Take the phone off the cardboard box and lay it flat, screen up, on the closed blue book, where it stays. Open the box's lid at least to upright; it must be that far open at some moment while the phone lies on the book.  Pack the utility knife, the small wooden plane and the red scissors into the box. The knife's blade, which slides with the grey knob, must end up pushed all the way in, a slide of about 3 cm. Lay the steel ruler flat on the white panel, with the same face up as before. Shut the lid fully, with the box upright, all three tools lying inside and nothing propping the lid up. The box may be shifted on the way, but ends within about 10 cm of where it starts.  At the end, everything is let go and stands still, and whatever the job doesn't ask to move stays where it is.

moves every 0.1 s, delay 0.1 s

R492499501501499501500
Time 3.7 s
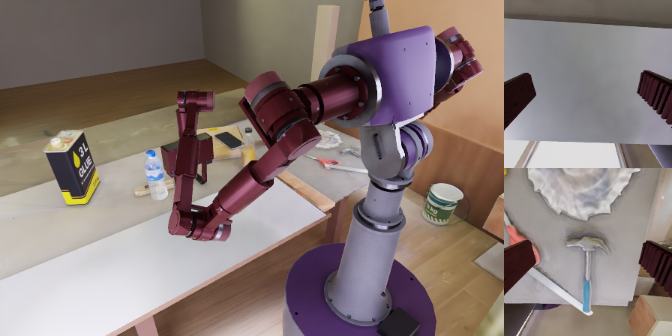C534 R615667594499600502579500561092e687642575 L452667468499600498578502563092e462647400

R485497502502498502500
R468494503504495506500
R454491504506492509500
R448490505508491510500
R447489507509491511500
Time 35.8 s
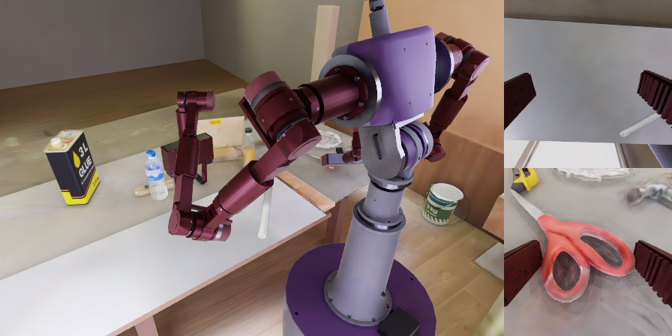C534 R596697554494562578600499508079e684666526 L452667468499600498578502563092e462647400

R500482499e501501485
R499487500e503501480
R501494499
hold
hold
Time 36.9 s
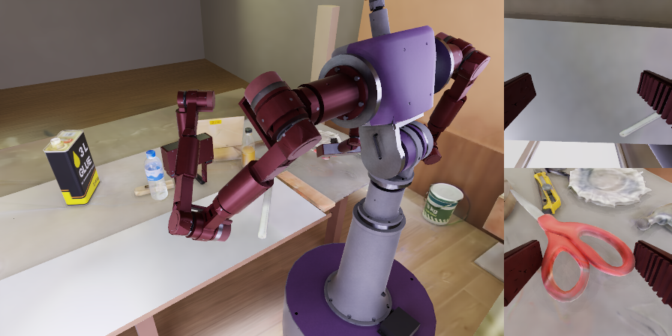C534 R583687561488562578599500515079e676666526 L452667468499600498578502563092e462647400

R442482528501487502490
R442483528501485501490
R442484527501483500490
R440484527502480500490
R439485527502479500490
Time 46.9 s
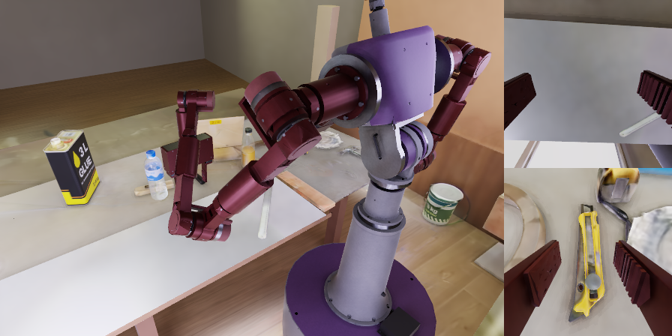C534 R563690595466574558586500551043e657665499 L452667468499600498578502563092e462647400

R508510493500496500476
R507513494500497500479
R506516495500498500485
R504514498
R501511500
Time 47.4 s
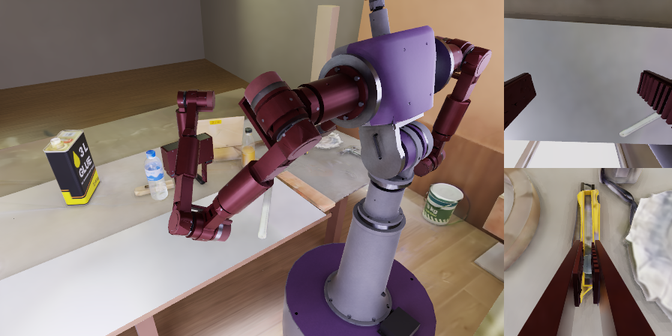C534 R566696593463574556584500555005e664665498 L452667468499600498578502563092e462647400

R500506500
Re503501504
Re502501505
hold
hold
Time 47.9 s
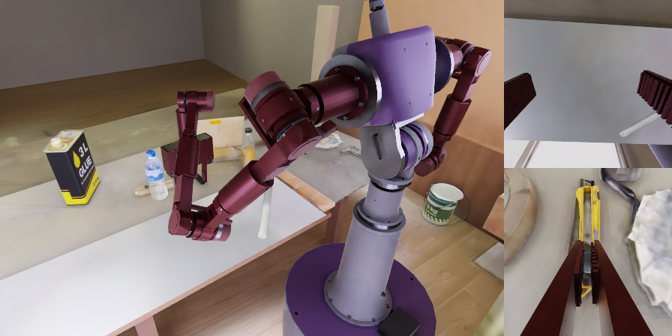C534 R566697594463573557584500555005e665666499 L452667468499600498578502563092e462647400

hold
R501503498
R502505497
R503504496
R503503495
R503503494
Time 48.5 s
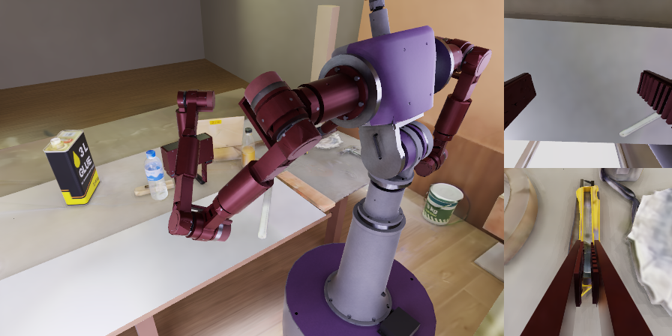C534 R566697593462573557584500555005e666665498 L452667468499600498578502563092e462647400

R503502495
R503495496
R503487496
R499484501499501499514
R494483506500502500514
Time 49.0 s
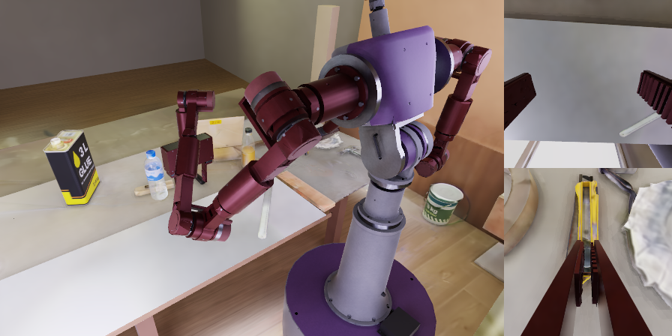C534 R568695591464575556584500554014e665665498 L452667468499600498578502563092e462647400

R492486509500503500527
R492491510500504500523
R492493508500503500518
R494495506500502500512
R497498504
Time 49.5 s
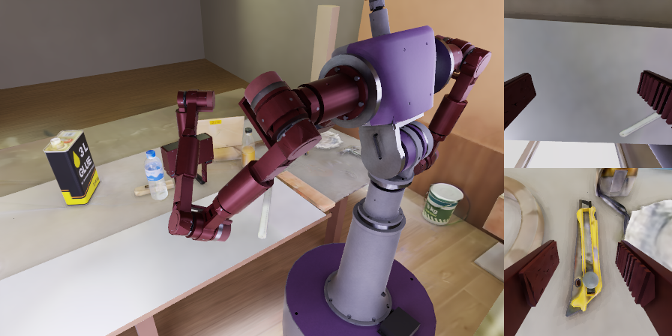C534 R564689595467575558587500550053e658665500 L452667468499600498578502563092e462647400

Re502501505
hold
hold
hold
hold
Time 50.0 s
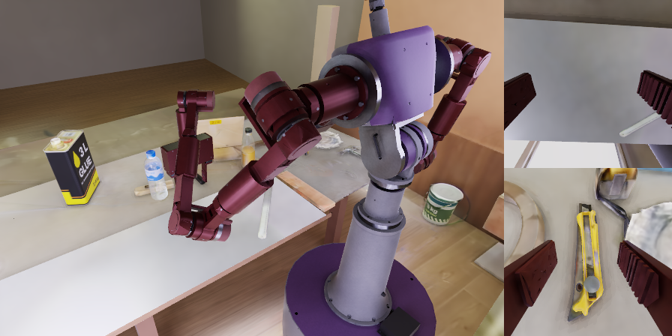C534 R564689595467575558587500549053e658665501 L452667468499600498578502563092e462647400

R501507498
R502514497501500501500
R502520497
R502523497
R502519499
R501514500
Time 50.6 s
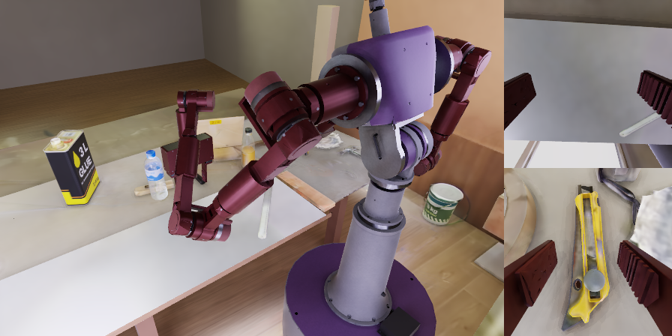C534 R564698594466574558587500549053e661665499 L452667468499600498578502563092e462647400

R500508500500500500470
R500502500500500500470
R500500500500500500486
R500500500500500500485
R500500500500500500485
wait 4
R500495500
R500490500
